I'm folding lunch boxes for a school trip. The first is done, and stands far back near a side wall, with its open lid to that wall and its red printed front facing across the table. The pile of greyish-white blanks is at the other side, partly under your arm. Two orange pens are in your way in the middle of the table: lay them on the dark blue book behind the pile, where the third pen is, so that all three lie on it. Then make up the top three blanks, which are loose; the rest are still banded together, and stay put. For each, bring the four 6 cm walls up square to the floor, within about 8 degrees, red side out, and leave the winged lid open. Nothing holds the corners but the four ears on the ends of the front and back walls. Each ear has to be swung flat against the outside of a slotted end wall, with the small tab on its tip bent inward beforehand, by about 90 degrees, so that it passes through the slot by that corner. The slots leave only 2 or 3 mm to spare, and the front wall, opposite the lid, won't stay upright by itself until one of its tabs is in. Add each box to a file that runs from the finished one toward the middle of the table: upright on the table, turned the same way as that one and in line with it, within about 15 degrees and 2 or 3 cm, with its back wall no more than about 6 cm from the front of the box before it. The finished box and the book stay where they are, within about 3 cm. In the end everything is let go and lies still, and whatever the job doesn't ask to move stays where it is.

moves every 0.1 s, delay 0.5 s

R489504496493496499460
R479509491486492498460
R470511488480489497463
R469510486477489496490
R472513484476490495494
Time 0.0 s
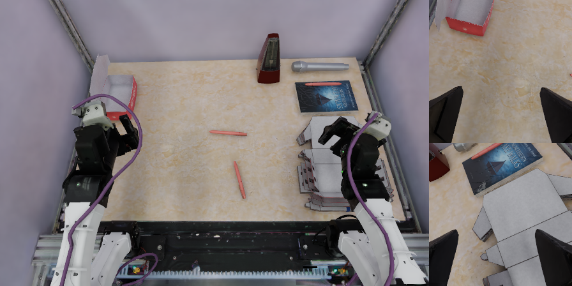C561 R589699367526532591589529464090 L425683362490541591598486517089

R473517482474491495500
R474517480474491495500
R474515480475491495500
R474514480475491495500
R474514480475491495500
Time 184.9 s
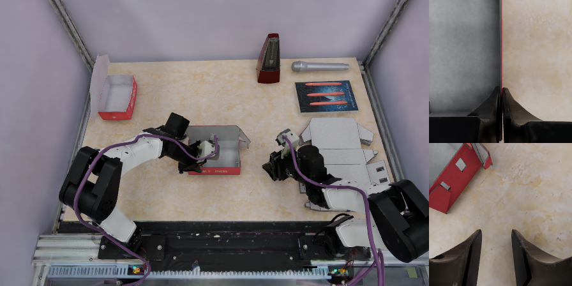C561 R536732360442547567580517558034 L480733355563577496497498400002

R483477514524464511500
R483483512521465510500
R482488511519467509500
R481491508515473507500
R482493505511479506500
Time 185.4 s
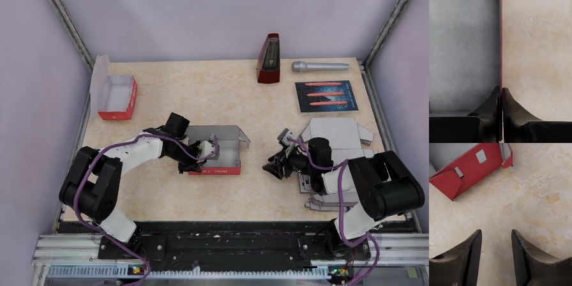C561 R535735362419536546554516582034 L480733355563577496497498400002

R484494503507485505500
R485494504506488505500
R485494506505490505500
R484494507505490505500
R483494507504490505500
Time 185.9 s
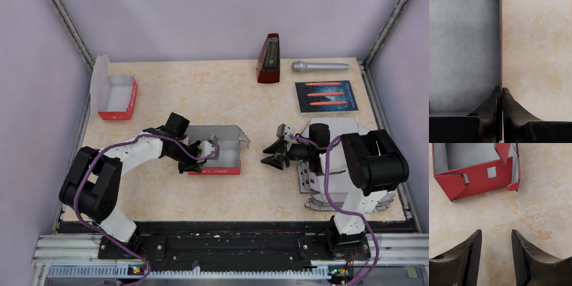C561 R533734367407526526528504596034 L480733355563577496497498400002

R484491506504491505500
R486490504504492505500
R488489502504493505500
R488489502504493505500
R488489502504493505500
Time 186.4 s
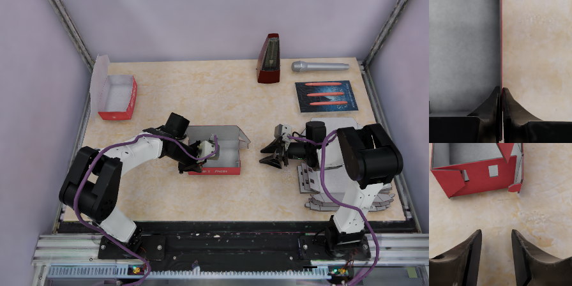C561 R531737369405525519520502598034 L480733355563577496497498400002

R489489502504493506500
R490490502503494505500
R494493501503496504500
R497494501502498502500
R499497501
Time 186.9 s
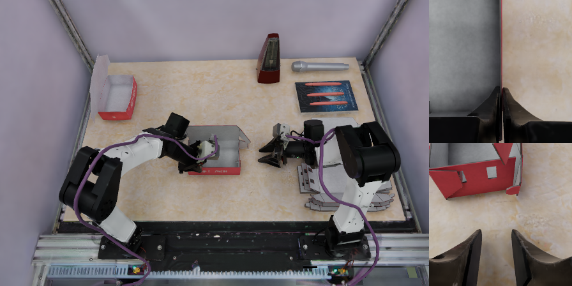C561 R530737369405525517518501598034 L480733355563577496497498400002

hold
hold
hold
hold
R496499501
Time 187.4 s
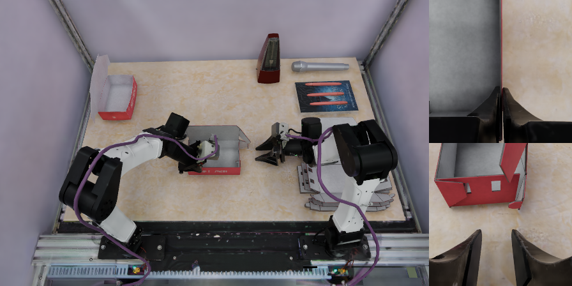C561 R527735370403520512512498599034 L480733355563577496497498400002

R493498501499500500500
R491497501
R494498503500500499500
R494500504500500499500
R494501504500499498500
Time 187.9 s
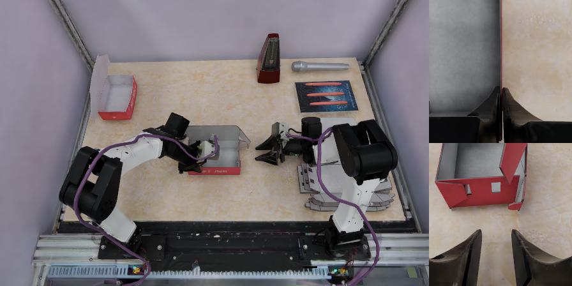C561 R527734370403520512512498599034 L480733355563577496497498400002

R495503501
R496505499
R497507498
R498507499
R500507500
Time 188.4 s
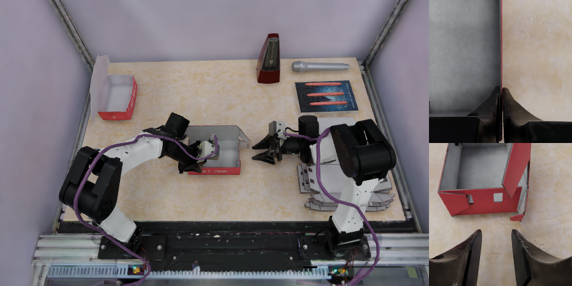C561 R524732370402518510509498600034 L480733355563577496497498400002

R501506502
R502505502
R502505502
R502505502
R502505502
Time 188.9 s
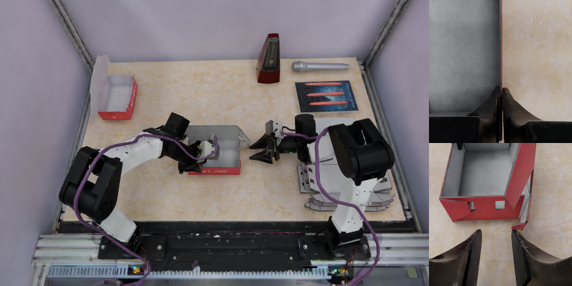C561 R522732369402518507507498600034 L480733355563577496497498400002

R501505501
R501504500
R501503499
R501502498
R500502498
R500502498
R500501498
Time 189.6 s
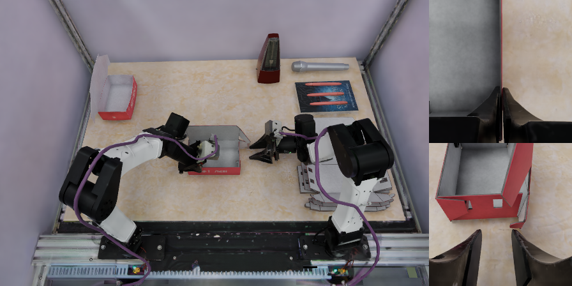C561 R522733370402520509509498600034 L480733355563577496497498400002

R500501498
hold
hold
R499501498500499501500
R498501498
R497500499500498501500
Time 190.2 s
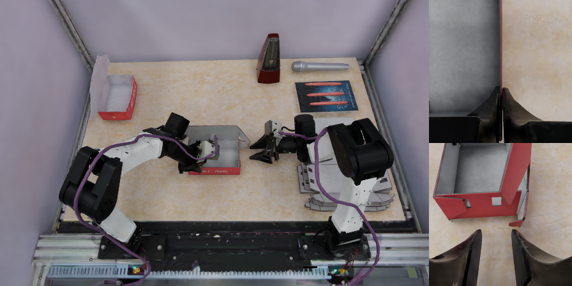C561 R522734370403521509509499600034 L480733355563577496497498400002

R496498500
R495497501
R495496502502498501500
R495496503
R497495504
R498495505
R498495505
R498495505
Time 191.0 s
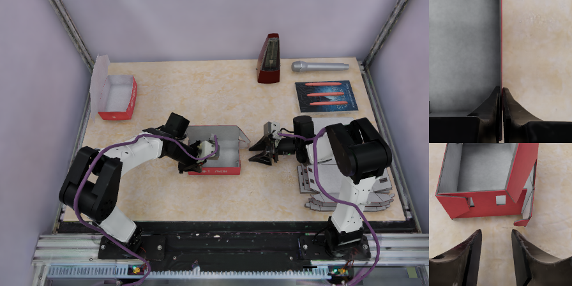C561 R521735369403521508508500600034 L480733355563577496497498400002

R498495505
R499495505
R499496503
R499497501
R500498500
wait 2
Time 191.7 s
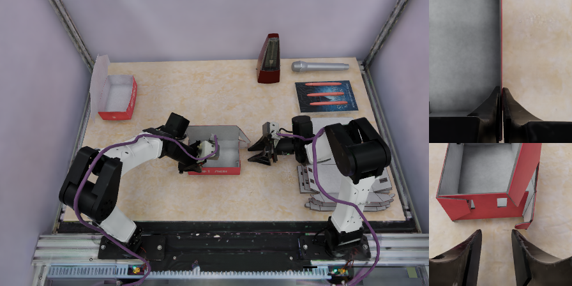C561 R521735369402521507507500600034 L480733355563577496497498400002

hold
hold
R498498501
R497498501
R497498501
R498499500
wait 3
R504502499
R508503498499501500500
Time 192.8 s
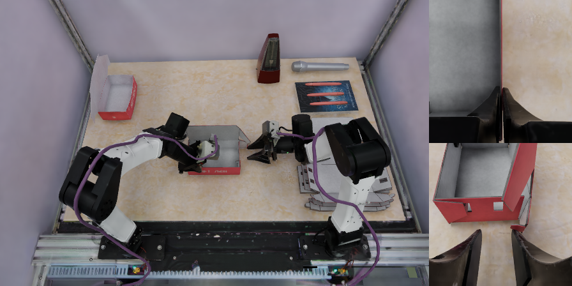C561 R520734370402520508507498600034 L480733355563577496497498400002

R510505503499502500500
R510506507
R508508513
R505507516
R504506513
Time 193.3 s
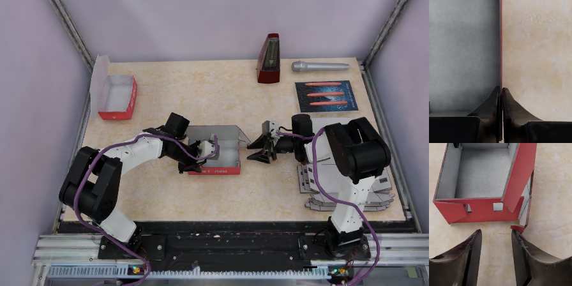C561 R520733370402520507507498600034 L480733355563577496497498400002

R501505507
R499504502
R498504501499499499500
R496503501
R494503501499498499500
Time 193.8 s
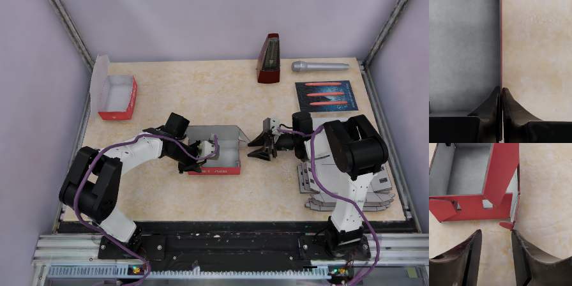C561 R521734374402519508508498600034 L480733355563577496497498400002

R492504497498498499500
R494505497498498499500
R498505497
R501505498
R502504498
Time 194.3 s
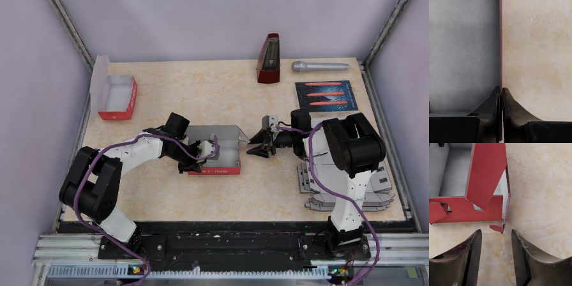C561 R520735376402519508508497600034 L480733355563577496497498400002

R502504498
R502504498
R502504498
R502503499
R501502500
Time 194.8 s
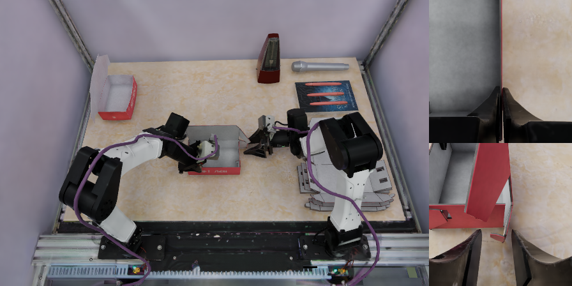C561 R517734376402519505505497600034 L480733355563577496497498400002

hold
hold
hold
hold
R501501498
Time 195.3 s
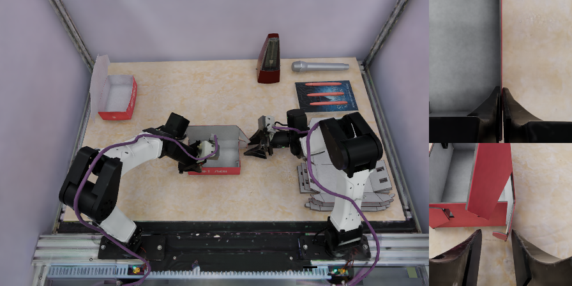C561 R517735375402519505505499600034 L480733355563577496497498400002

R501501495
R499501491
R499502489
R499501490
R497498491
R496498489500499499500
R494498488
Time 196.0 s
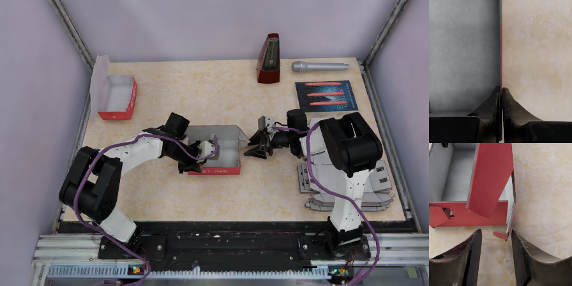C561 R517735375402520505505499600034 L480733355563577496497498400002

R493497487498498499500
R494497488
R495496489
R496496490
R496496490
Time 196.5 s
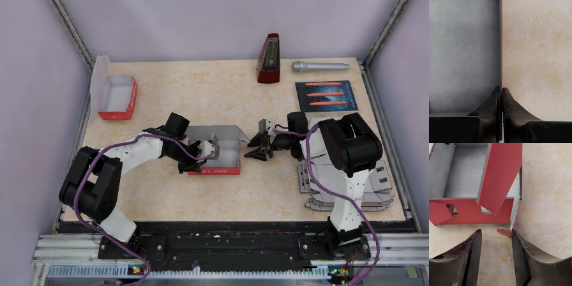C561 R518736374402520505505497600034 L480733355563577496497498400002

R496496490
R496496490
R497496491
R498496494
R499497497
hold
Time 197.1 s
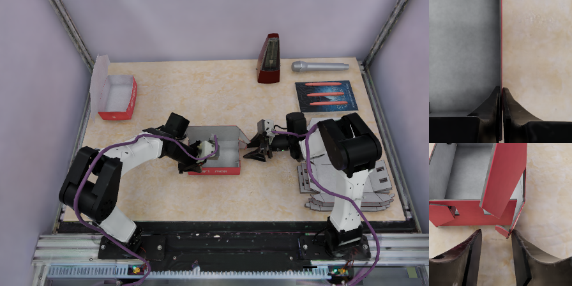C561 R517737373402520505504498600034 L480733355563577496497498400002

hold
R500499501
R500499502
R500499502
R500499502
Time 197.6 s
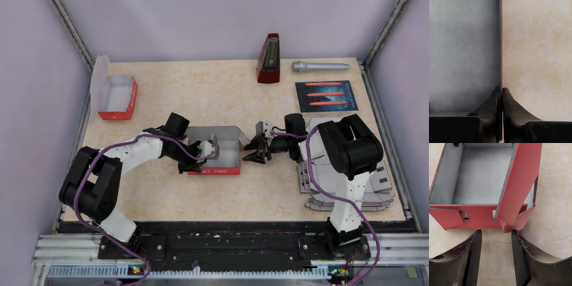C561 R516736370402521503503499600034 L480733355563577496497498400002

R500499502
R500499502
R500499502
R500499502
R498498500
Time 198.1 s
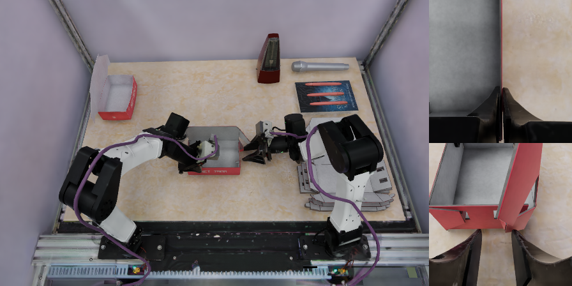C561 R516736370402521503503500600034 L480733355563577496497498400002

R495497499501499501500
R495498499
R494499498
R493499498501498500500
R493500498
R493501499
R494501500
R496501501
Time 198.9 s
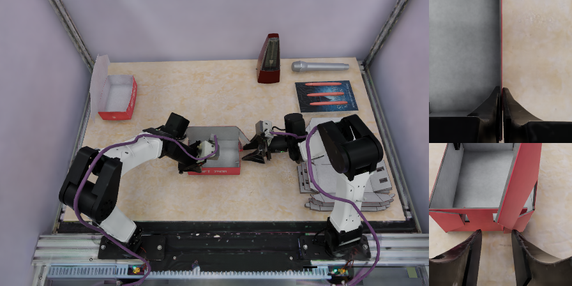C561 R515735370402520503503499600034 L480733355563577496497498400002

R497501502
R497501502
R497501502
R497501502
R498501502
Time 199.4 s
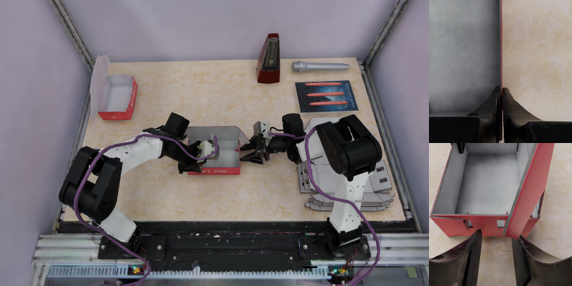C561 R514735369402520502501499600034 L480733355563577496497498400002

R498501502
R498501502
R499501501
hold
hold
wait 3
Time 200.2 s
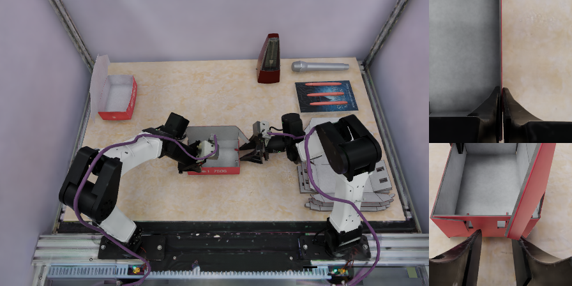C561 R513735370402520502502498600034 L480733355563578497497498400002

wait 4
R515497499
R529493499
R542489499
R548477500500504497500
R546465498501507495500
R534466492500506495500
R532463488498510492500 L500487502500499500499
R533465487495515488500 L499473505
R538465488494520485500 L497469511500493500499
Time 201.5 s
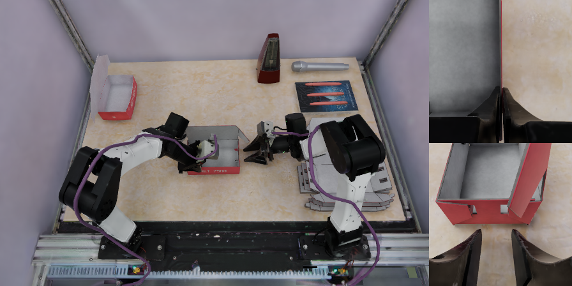C561 R519735370402522502502501600034 L480733355563578497498498400002

R541465488493522483500 L494468514500488500499
R534482488491519486500 L491478510499487501499
R535491488487521487500 L486486514497481502499
R538492490487524488500 L483489520498476502499
R544486491488528488500 L481489526498470501499
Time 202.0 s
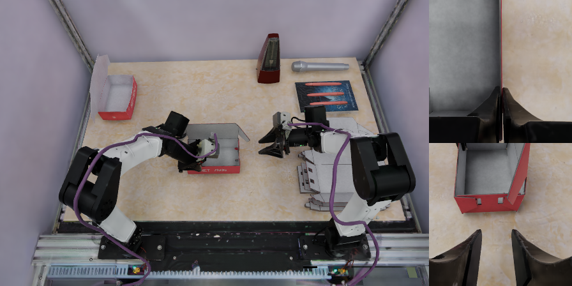C561 R529722369404526509508497600034 L480732355563578496498497400002

R546480491490530489500 L481487531501468500499
R546483491490530490500 L481486533502466500499
R546489491489531491500 L481488533501466500499
R547494491488531493500 L480490532501465500499
R548495490488532494500 L479491532501465500499
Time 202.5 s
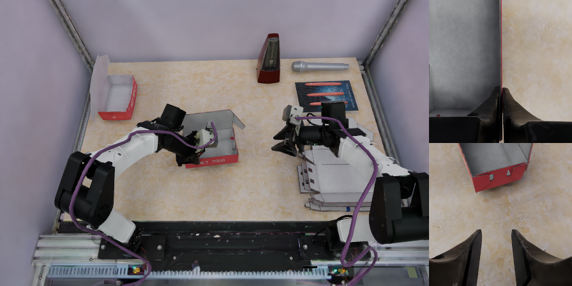C561 R540708366413541528530498595034 L478725360562578505513497401002

R548494491489532494500 L479490533502465499499
R547493490490532494500 L479488534502465499499
R547493490491532494500 L478487535502464499499
R548493489491532495500 L478486537503464499499
R548493489491533495500 L479485539504464499499
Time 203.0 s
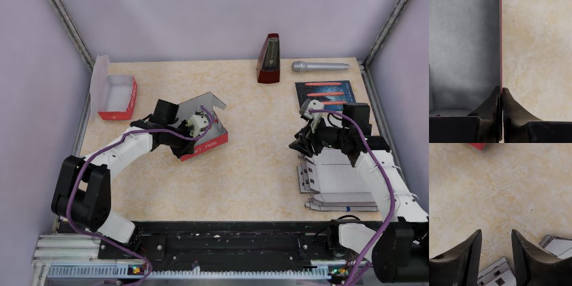C561 R551700363427549547554499584034 L473723368557579524542497409002

R548492489491533495500 L478486540504464500499
R547493488491532495500 L477489540503464500499
R548492487492532495500 L476491540502465500499
R548492486492533495500 L475492541503465500499
R548492486492533494500 L474492541503466500499
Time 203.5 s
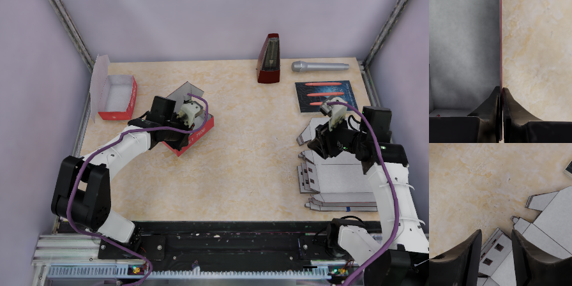C561 R567696360450558564580503560034 L468721376543580542573497432002

R548491485493533494500 L473493542503468500499
R549491485493533494500 L472494543502470500499
R538495487494526495500 L471496546502473501499
R527498490496518496500 L470498546501476501499
R517502493497511498500 L470501547501481502499
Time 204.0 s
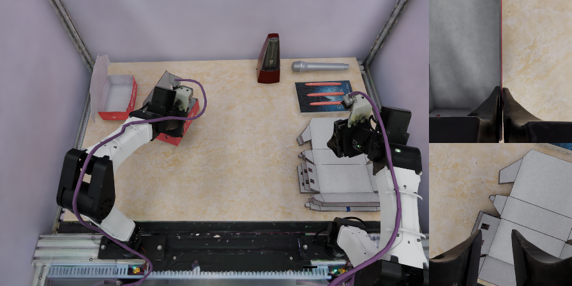C561 R580691357475566571595503530034 L463718387526579555592497460002

R514502494498508498500 L470503547501486502499
R513501495498508498500 L473504541501490502499
R512501496499507498500 L475506537501492502499
R510500497500506498500 L478506532501494502499
R507499498500504498500 L480505530501496502499
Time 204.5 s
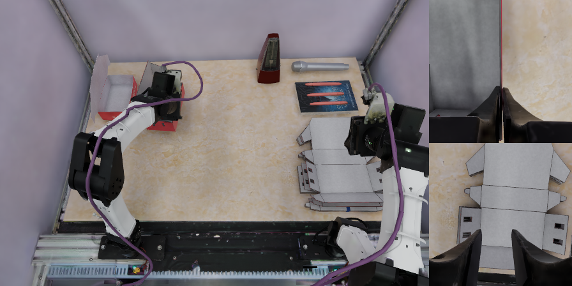C561 R590688354495570572600500507034 L458717401512579561599497484002

R503499499 L482505526501497502499
L484507519
L486508513
L487508510
L487507510
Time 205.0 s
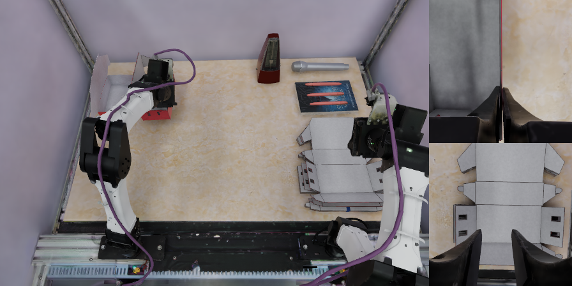C561 R593689353500572570600499501034 L451720416506578562600497494002

L487507511502498501499
L487508512502498501499
L488509512502498501499
L489508511502498501499
L490505510503498501499
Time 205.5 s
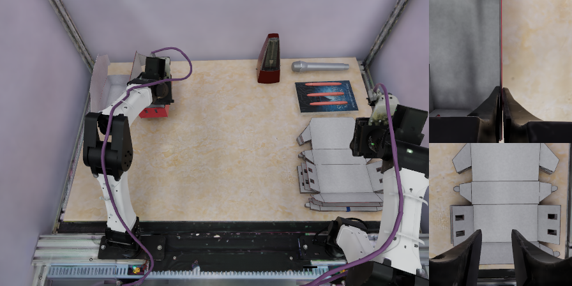C561 R594689352503572570600498498034 L447723421505579561600498495002

L491502509503498502499
L491501508503498502499
L491502507502497502499
L491503506502497502499
L491503506502497501499
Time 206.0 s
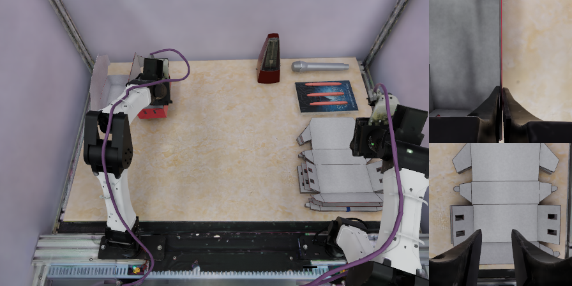C561 R594689352503572570600498498034 L446725422505580560600498495002

L492503505501497501499
L494503503
L496503501
hold
L499498501
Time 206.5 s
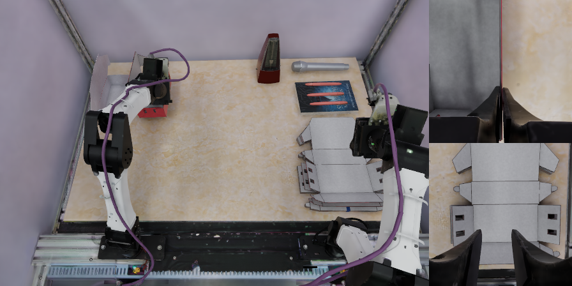C561 R594689352503572570600498498034 L445725423505579562600498494002

L500497501
L500497501
L501497501
L501498501
L501498501
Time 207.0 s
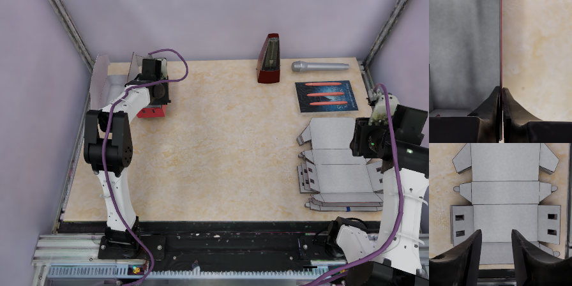C561 R594689352503572570600498498034 L444727424504579562600498496002

L501498501
L501498501
L501498501
L501498501
hold
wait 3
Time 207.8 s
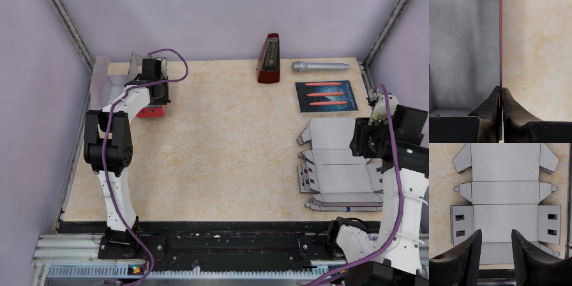C561 R594689352503572570600498498034 L443726424503578562600499497002

hold
L500507499
L500512499
L499515499
L499518499
L499518497
L499519496
L499520496
L499520497
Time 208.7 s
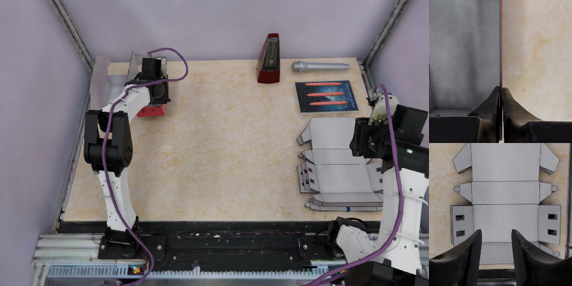C561 R594689352503572570600498498034 L443726424503578563600499497002

L499520496
L499517496
L498514496
L499511496
L498511495
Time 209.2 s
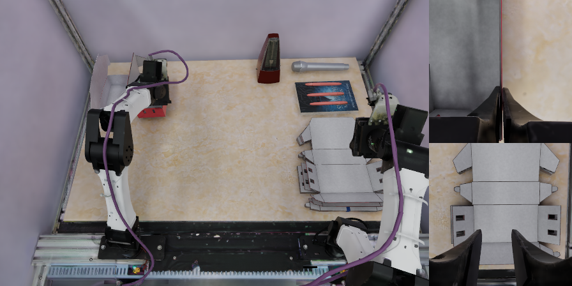C561 R594689352503571570600498498034 L444729425503578563600499497002

L498512495
L498512495
L498510495
L499509495
L499506496
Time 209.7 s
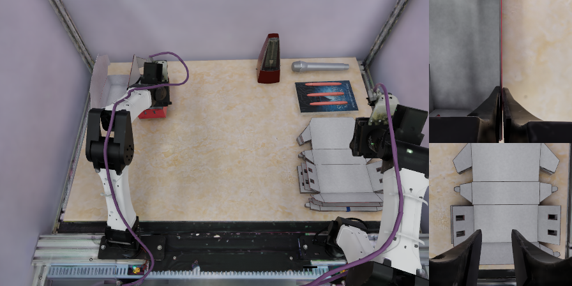C561 R594689352503571570600498498034 L444731425503577563600499497002

L499504497
L499503498
L499503498
L499503498
L499503498
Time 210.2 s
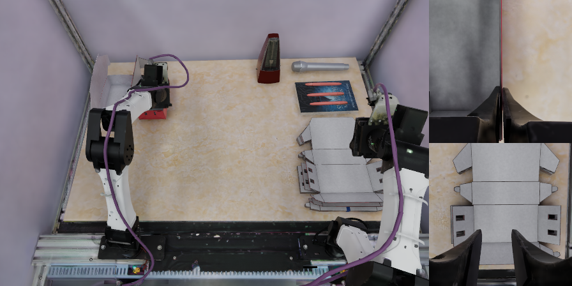C561 R594689352503571570600498498034 L443733425503577563600499497002

L499503498
L499503498
L499503498
L499503498
L500503498
L500503498
L500499498499500500520
L500496498499500500520
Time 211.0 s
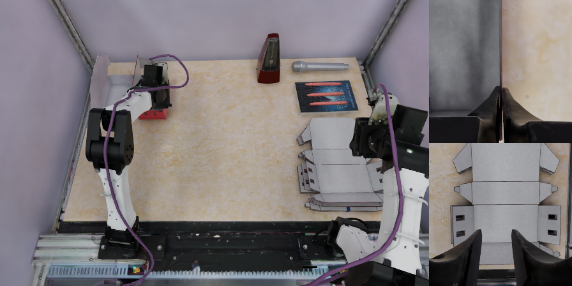C561 R594689352503571570600498498034 L443733425503578563600498497002

L499483498499500500517
L501464501
L507446497504501500500
L513430493506501500500
L519427483508501499500
L518431489510501499500
L523435485511501499500
